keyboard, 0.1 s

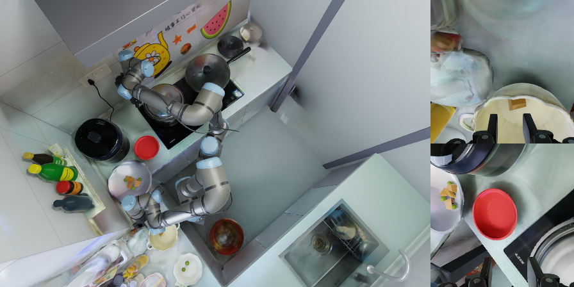R -478 1233 595, -5 88 -47, 10 47 87, 40. L -418 1428 -123, 9 91 -40, 74 21 64, 29. Camera 1582, 0 96 27, 100 0 0

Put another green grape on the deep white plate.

L> a15 w15 i2 e4 l1
